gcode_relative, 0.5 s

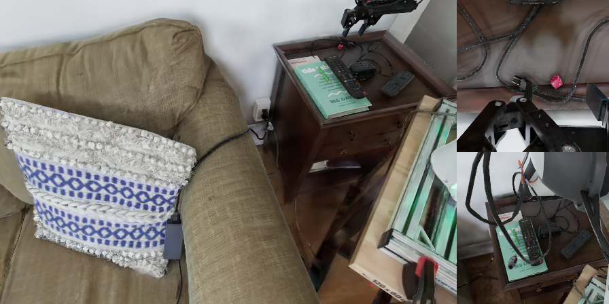R 422 -457 81, 13 -13 -98, 68 73 0, 60. Camera 245 542 593, 35 -45 -82, -79 -61 0

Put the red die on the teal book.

G91 G1 X0.1 Y1.1 Z0.2 A0.1 B0.1 C0.1 S59.9
